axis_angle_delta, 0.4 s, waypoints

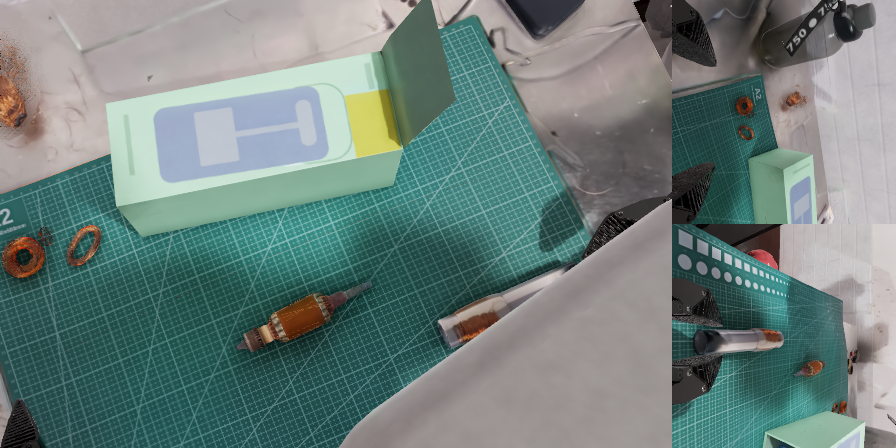R 200 -230 66, -4 87 -50, 100 5 0, 27. L 266 341 184, 78 -21 -59, -27 -96 -1, 92. Camera 152 64 826, 23 -8 -97, -33 -94 0

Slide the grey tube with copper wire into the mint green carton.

right position: 0.1 3.1 -4.6; rotation: -0.27 -0.17 0.95 0.9; gripper: 6.0
